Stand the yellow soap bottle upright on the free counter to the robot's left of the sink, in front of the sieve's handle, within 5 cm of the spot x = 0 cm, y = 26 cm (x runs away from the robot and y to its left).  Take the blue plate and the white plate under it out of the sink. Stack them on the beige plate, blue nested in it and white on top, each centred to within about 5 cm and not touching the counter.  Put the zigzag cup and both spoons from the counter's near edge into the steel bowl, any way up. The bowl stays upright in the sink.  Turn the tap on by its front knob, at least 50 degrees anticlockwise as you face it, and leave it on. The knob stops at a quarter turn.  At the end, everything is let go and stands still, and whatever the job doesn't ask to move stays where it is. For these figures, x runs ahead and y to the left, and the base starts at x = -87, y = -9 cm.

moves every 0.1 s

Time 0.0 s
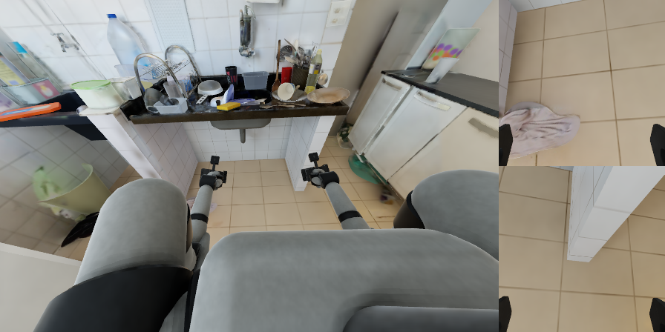C546 R583654386512564576597476505089e576603268 L444655385487565575598520500089e455604266

R500489499 L502500491499500500500
R501479497499501501500 L502503480497500499500
R501468498500501502500 L503505472496500499500
R505466496 L501510466494500500500
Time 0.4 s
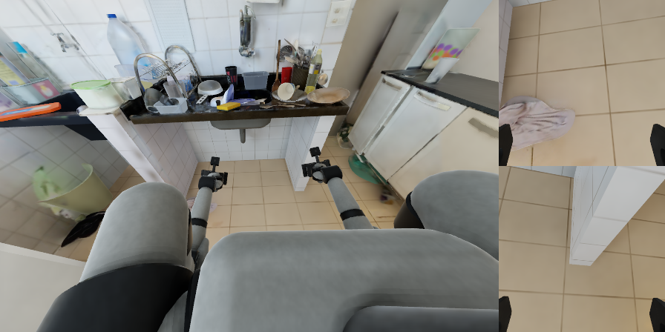C546 R582643387511563577598478504089e576603267 L446654378488567573598518499089e455605261

R506467494499501502500 L501509466494499499500
R503468494 L502507467495499499500e503508474
R503467495499501502500e500500501 L502506467495500499500e504508473
R502466497e499499503 L500507465495499500500
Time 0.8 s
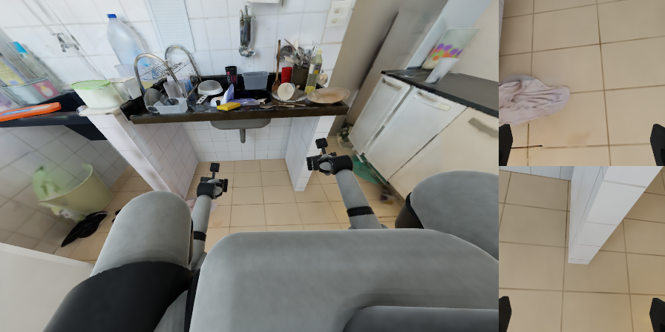C546 R584630384511565575598480502089e578603267 L448655367489572569599516499089e455608252

R503465498500502502500 L503507465495500499500
R500465497 L501506465494500500500
R501461499501501503500 L500506465494500500500
R501460500 L503505466495500499500
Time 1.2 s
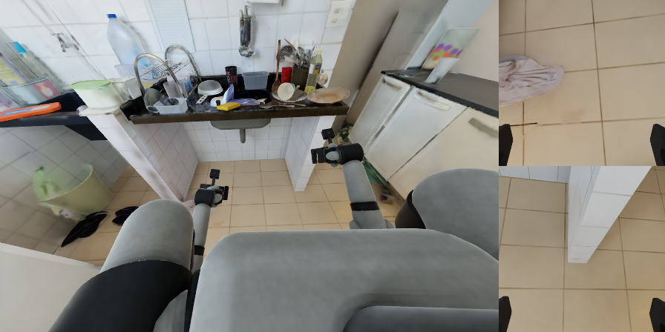C546 R585617382512566574598483500089e578602269 L450655354491576564599514497089e456609243

R501462499500501502500 L502506465495499499500
R500462498500500502500 L502507465494499499500
R500460499501500503500 L503506465494500499500
R501461499501501503500 L503505466495500499500
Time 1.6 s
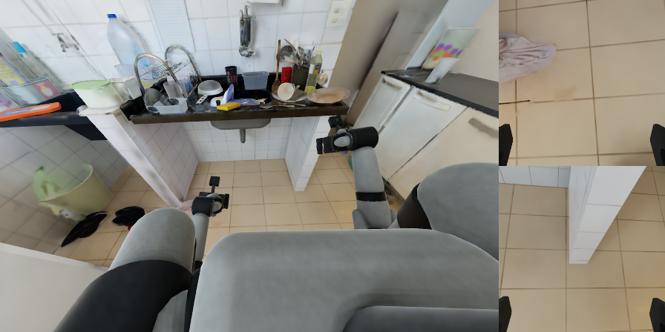C546 R586602381511567574599485498089e580598274 L452656342493580559599511497089e456609234

R500461499 L503505466495500499500
R499461499500500502500 L503506465494500499500
R500460499500500503500 L503505465495500499500
R507461498 L503505465495500499500
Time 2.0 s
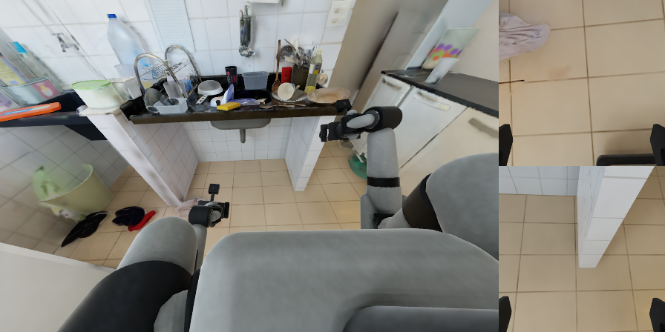C546 R585586380508566574600491498089e583592280 L454657330494584554600509497089e457608225

R509465498502501500500 L504506464494500499500
R503476498499502501500 L502501477496500500500
R501472498500500501500 L501498479497500500500
R500481497498501501500 L500498484
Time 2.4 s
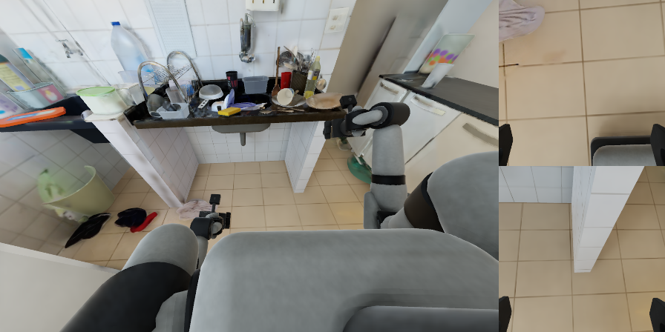C546 R588584378510565575599490495089e585591279 L456666322496586551600507496089e458607218

R500475496498502501500 L502500476496500500500
R501469496501500502500 L504501469495501499500
R501475496498501502500 L504500476496501499500
R501473497499500501500 L503501474495501500500
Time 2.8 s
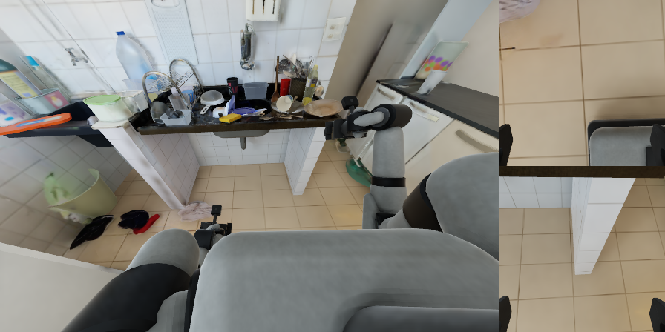C545 R590583380509565575600492495089e586590281 L458675315496588547600506497089e462603216

R499482497497501501500 L503498483497501500500
R500476497497501502500 L504498478497500500500
R502469497500500502500 L505500470495500499500
R501476497498501502500 L505498477496501499500
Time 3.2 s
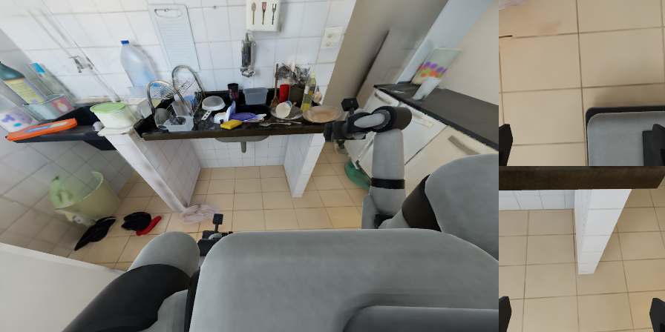C544 R588582382508566575600494494089e583588282 L457682311497590544600505496089e461601216

R501474497499501501500 L505499475496501499500
R500482496497502501500 L503497483
R500475496497502502500 L505497478497500499500
R501468497501499502500 L507499470495500499500
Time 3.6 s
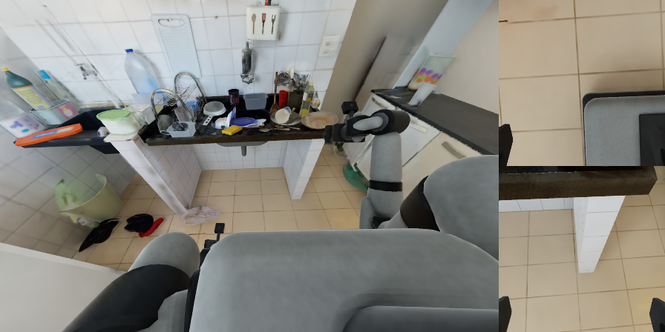C545 R587589383508566574600496493089e581595284 L457699306498591541600504497089e461606218

R501474496498501501500 L506497479497501499500
R501473497499500501500 L506499475496501499500e498469501
R500482496496502502500 L504497483497501499500e497470507
R500478497497502502500 L503495485498500499500
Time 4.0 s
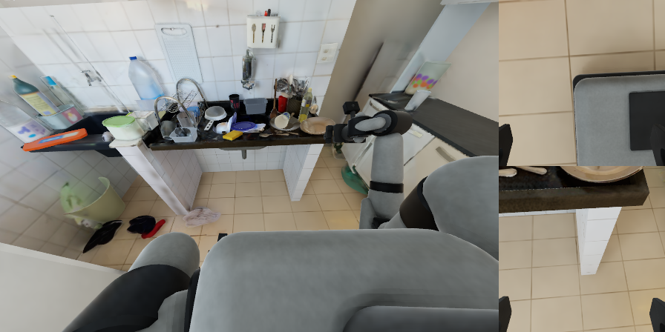C545 R590587379508566574600497492089e584593280 L463707294500593536600501496089e464604215

R500482497497502501500 L499494490
R501480497497501501500 L503495486498500500500
R501480497 L504495485497501499500
R500482497 L504494487
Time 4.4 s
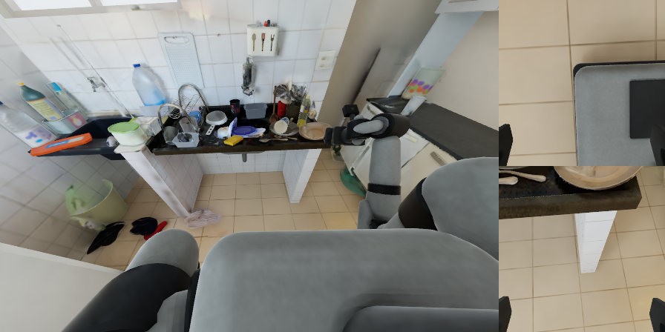C546 R589594373509567573600498490089e580599274 L461720284500594534600501497089e463609212

R500485497498501502500 L502494490
R500489497 L504496491499501499500
R501491498 L504496492e495490503
R502493498 L503498493499501500500e495490506
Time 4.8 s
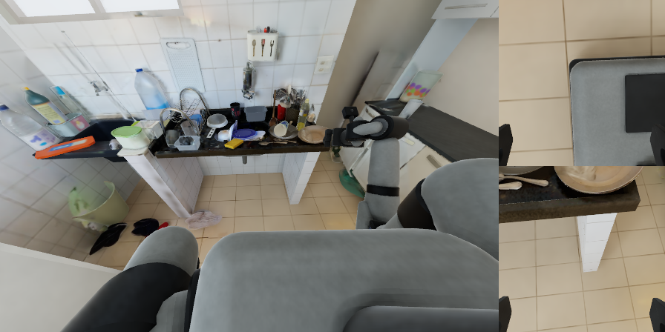C546 R590592376508568573600499490089e581596277 L465723284502594533600499497089e466607218

R501493498 L501498492498501500500e496492502
R501493498 L497499492
R501493498 L500498493e498493502
R502497498 L500499495
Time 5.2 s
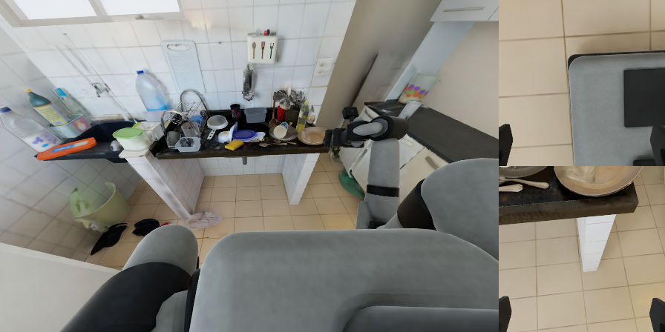C546 R592595378508568573600499490089e583599279 L466728284502595532600499496089e466610222

R501498498 L500499495
R501500498
R501501499
R501501499
R501501499
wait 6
B504502497
B509505495
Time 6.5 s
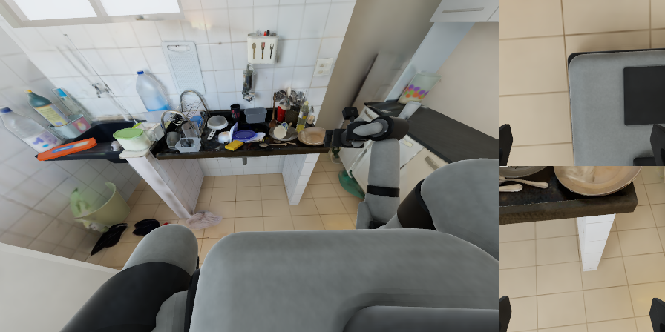C546 R592596378508569572599499490089e583599279 L466729284502595532600500496089e466611223

B513507493
B515509494
B516510493
B516511493
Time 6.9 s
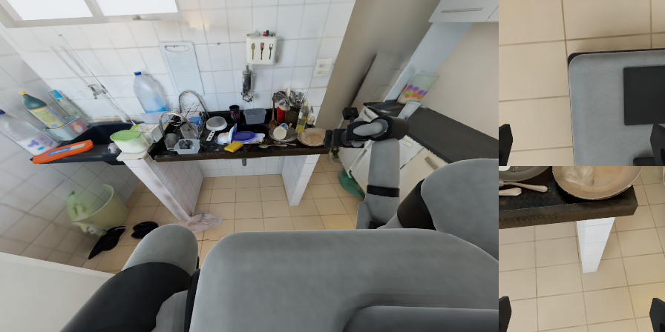C545 R590592377508569572599499490089e580596278 L464725282502595532600500496089e463607221

B516511493
B516511493
B516510493
B516510493
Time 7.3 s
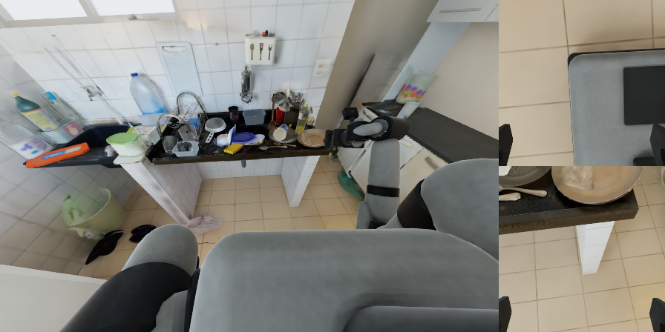C546 R588595375509569572599499489089e577598277 L461728283502595532600500495089e460609222

B516510493
B516510493
B516510493
B516510493
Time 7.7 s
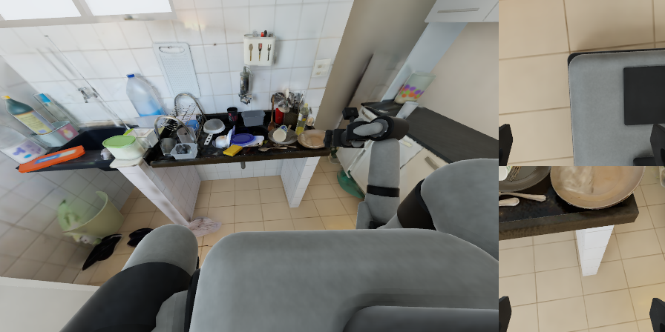C546 R589593376508569572599499490089e580596277 L463726281502595532600500496089e463607220

B515510493
B515510493
B515510493
B516511493
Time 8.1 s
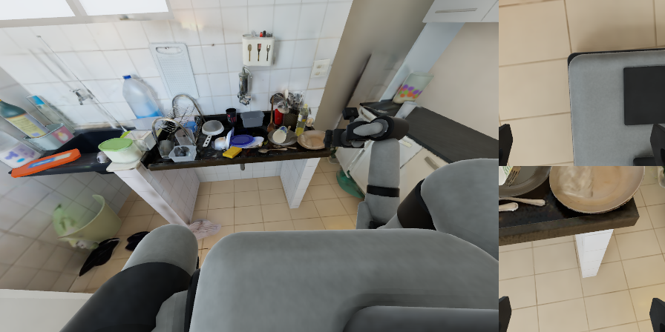C545 R590595374509569572599499489089e580598275 L463728281502595532600500495089e462610220

B516511493
B516511493
B516510493
B516510493
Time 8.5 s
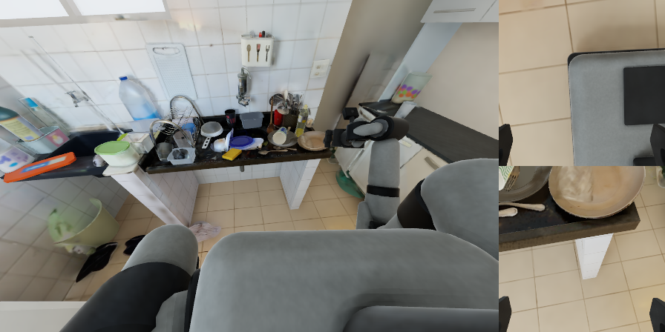C546 R586595376507569572600499491089e578598277 L461728281502595532600500496089e461609220

B516510493
B516510492
B516510493
B516510493
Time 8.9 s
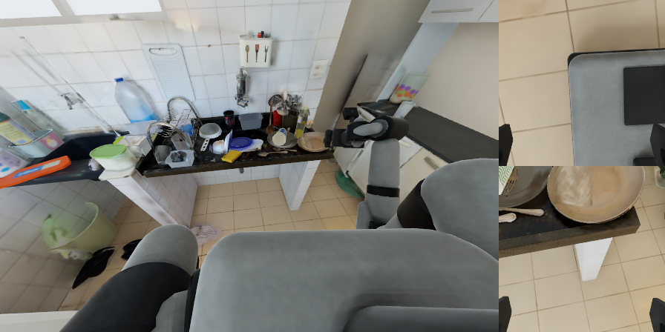C546 R589595375508569572599499489089e579598276 L462728282502595532600500495089e462610221

B516510493
B516511493
B516511493
B515511493
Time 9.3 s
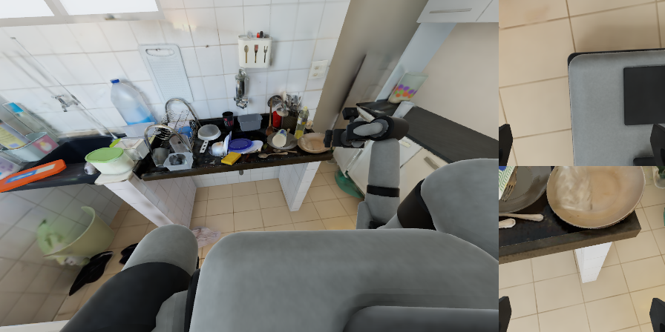C546 R587594378508569572599499489089e578598279 L461727284502595532600500495089e460609223

B515510493
B515510493
B516510493
B516510493
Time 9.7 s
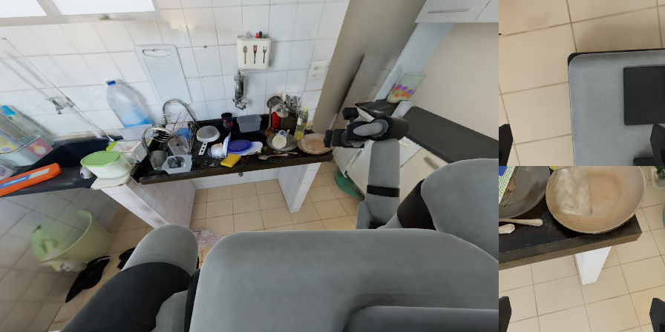C545 R590596378509569572599499488089e580599279 L463729285502595532600500494089e462610224

B516510493
B516510492
B516510493
B516511493
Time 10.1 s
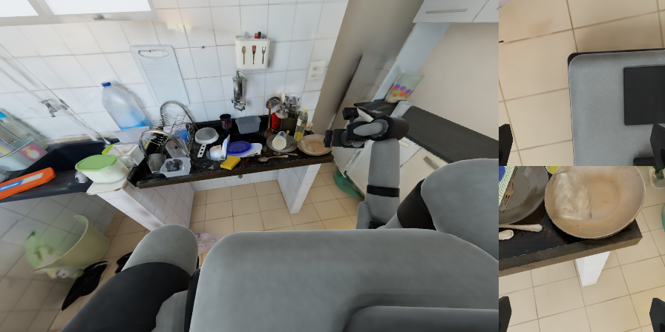C546 R592596377508569572599499489089e582599278 L465729283502595532600500495089e465611222

B516511493
B516511493
B516510493
B515510493
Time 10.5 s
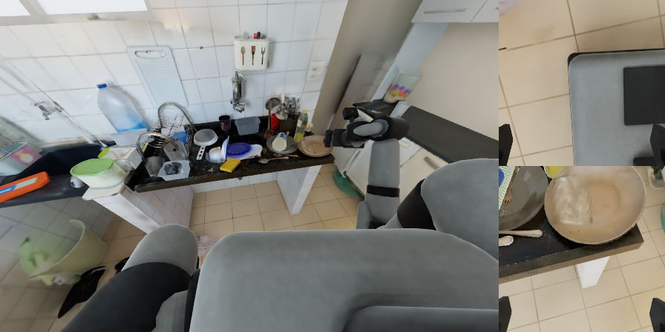C547 R588594375508569572599499490089e579597276 L462727281502595532600500496089e462608220

B515510493
B515510493
B516510493
B516510493
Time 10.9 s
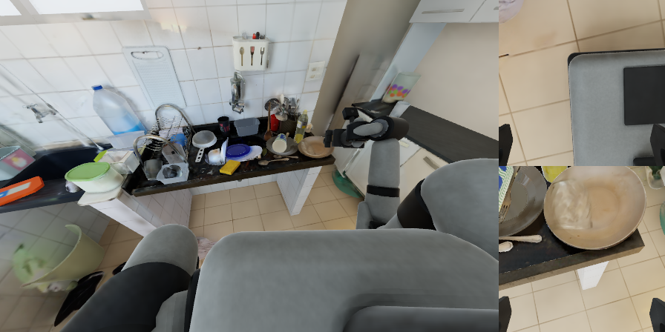C546 R590593374508569572600499490089e581596275 L464726279502595532600500496089e464607218

B516510493
B516511493
B516511492
B516511492
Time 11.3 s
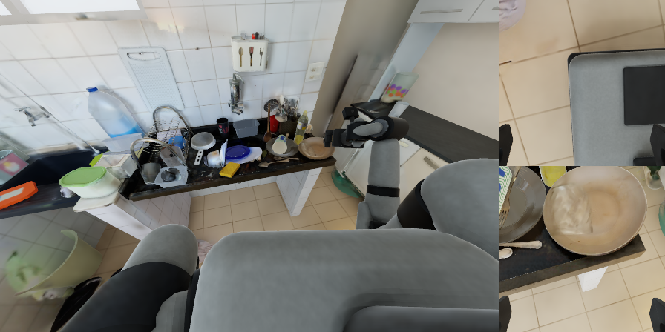C546 R588599376508569572600499490089e579602277 L463732281502595532600500496089e463614220

B516510493
B515510493
B515510493
B515510493
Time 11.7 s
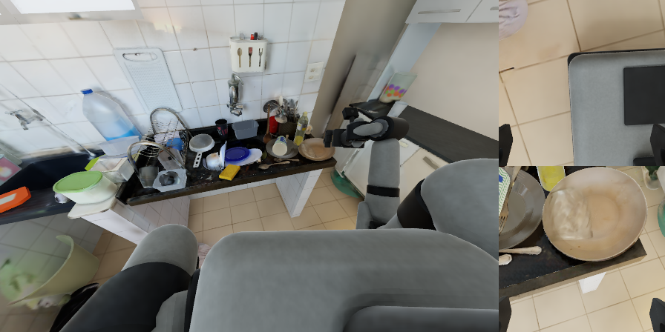C546 R589593376508569572600499490089e580596277 L463726281502595532600500496089e463607220

B516510493
B516510493
B516511493
B516511493
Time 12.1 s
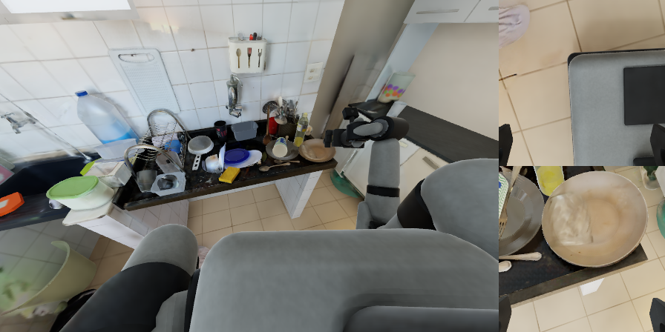C546 R590592372508569572599499489089e580595273 L464725278502595532600500495089e463607217

B515511493
B515510493
B515510493
B516510493
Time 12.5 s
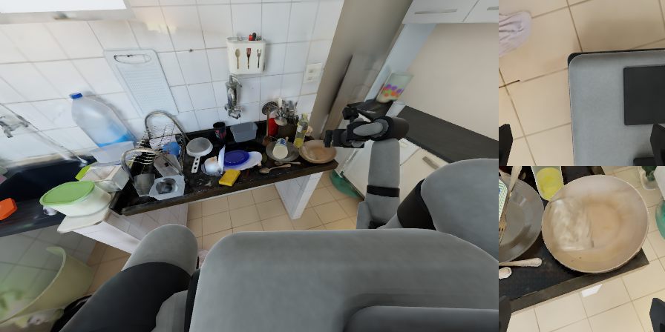C546 R594594380508569572600499490089e585597281 L468726285502595532600500496089e468608224

B516510493
B516510493
B516510493
B516511493
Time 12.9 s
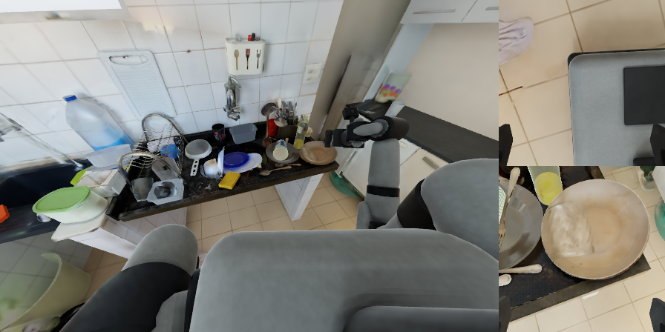C546 R588595375508569572599499490089e578598276 L462728281502595532600500496089e461609219

B515511493
B515511493
B515510493
B516510493
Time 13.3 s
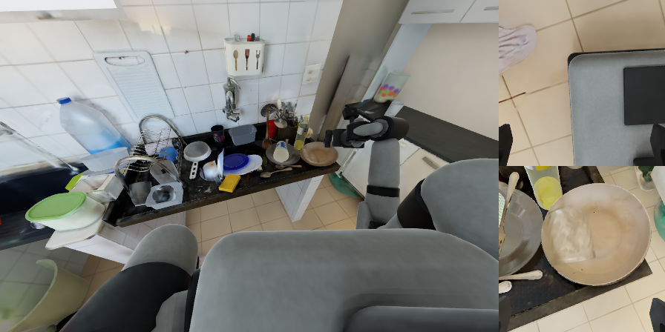C547 R591596372509569572599499489089e581599273 L464729279502595532600500494089e463610218

B516510493
B516510493
B516510493
B515510493
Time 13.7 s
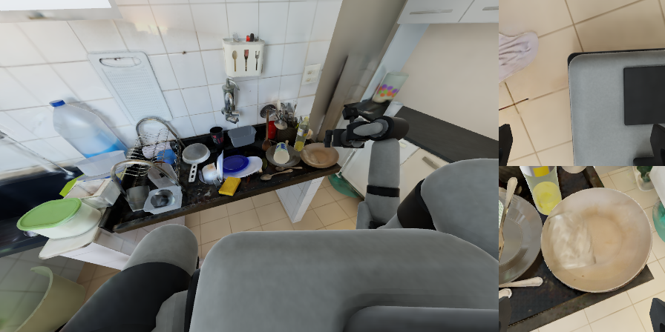C546 R591600376508569572600499490089e582603277 L466733281502595532600500496089e466614220

B515511493
B515511493
B516511493
B516510492
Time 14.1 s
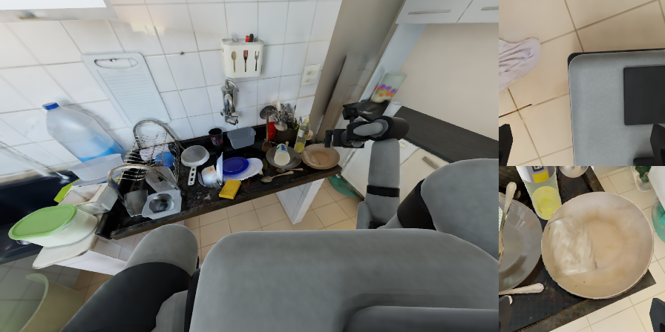C546 R593593377508569572599499490089e583596278 L467726283502595532600500495089e466607222

B516510493
B516510493
B515510493
B515510493
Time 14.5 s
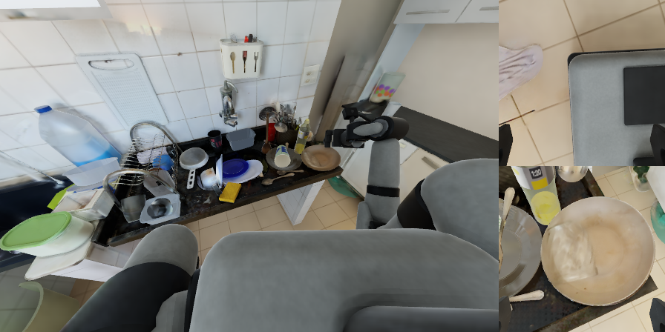C546 R587593374508569572599499489089e577596275 L461726280502595532600500495089e460607219

B515510493
B516511493
B516511493
B516511493
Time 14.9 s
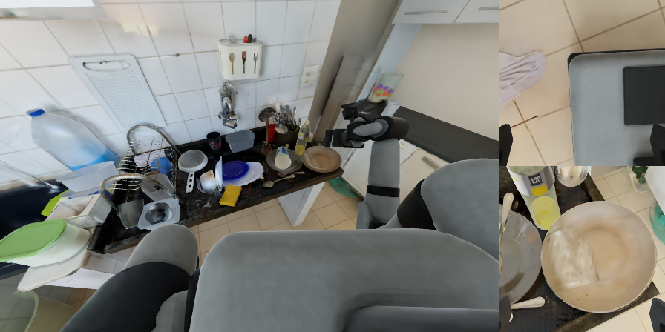C546 R590594374508569572599499489089e580598275 L463727281502595532600500495089e462609220

B516510493
B515510493
B515510493
B515510493
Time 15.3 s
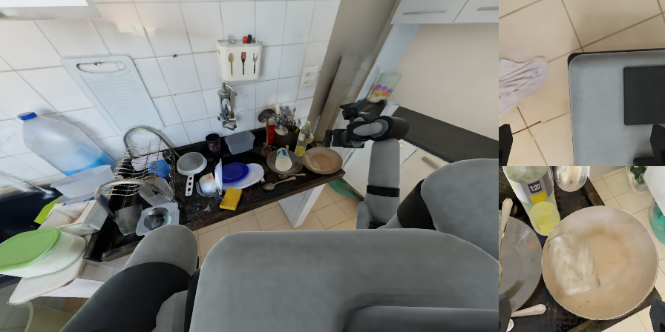C546 R591593375508569572599499489089e581596277 L464726282502595532600500495089e464608221

B516510492
B516510492
B516511493
B515511493
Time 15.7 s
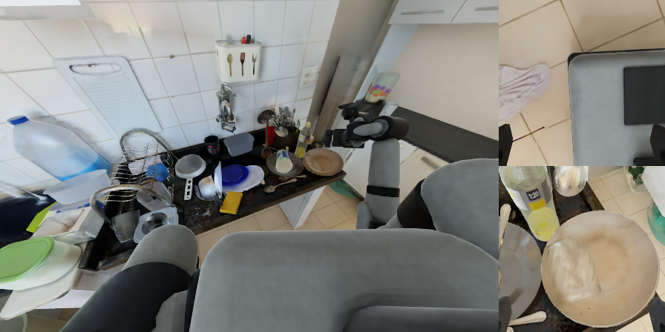C546 R589592375509569572599499488089e578595277 L461725283502595532600500494089e460606222

B515511493
B515510493
B516510493
B516510493
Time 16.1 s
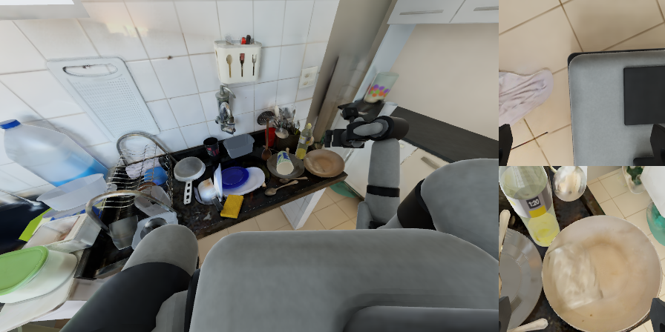C546 R590593375508569572599499489089e581596276 L464726282502595532600500495089e463607220

B516510493
B515511493
B515511493
B515511493
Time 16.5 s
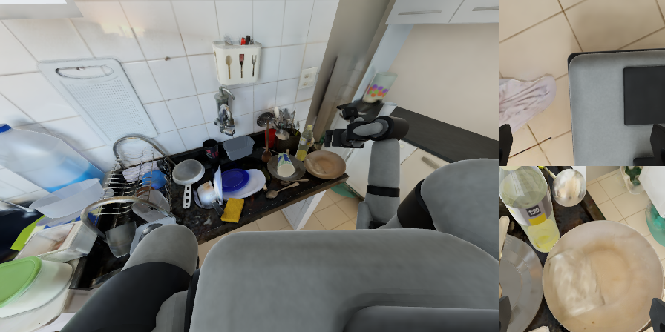C546 R589595373509569572599499489089e578598274 L462728281502595532600500494089e461609220

B515510493
B516510493
B516510493
B516510493
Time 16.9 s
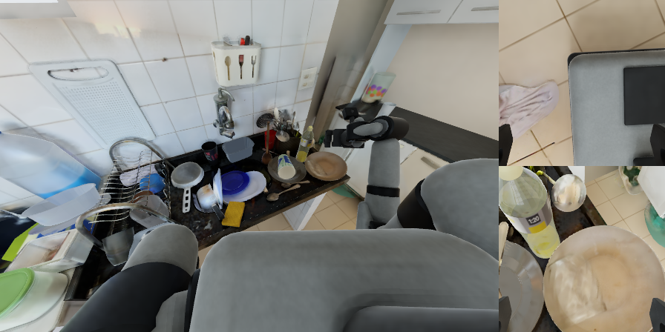C546 R592599375508569572599499490089e583602276 L466732280502595532600500496089e466613219

B511508495
B507505497
hold
hold
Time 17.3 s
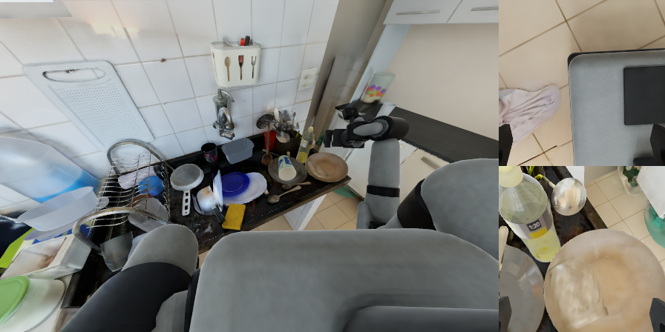C545 R589594375509569572599499489089e579597276 L462727282502595532600500495089e461609221

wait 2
R498502502503498501500
R496505505506496501500
R492513508509493501500
R488516510512490500500
